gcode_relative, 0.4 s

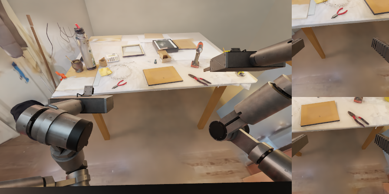R 580 -290 300, 76 0 -65, 0 -100 0, 92. L 519 191 211, 80 0 -61, -1 -100 -1, 92. Base. Head 0 45. Camera 144 4 573, 72 -1 -69, -2 -100 -1

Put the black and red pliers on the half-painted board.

M100 (base) 18.3 -8.2 -0.4
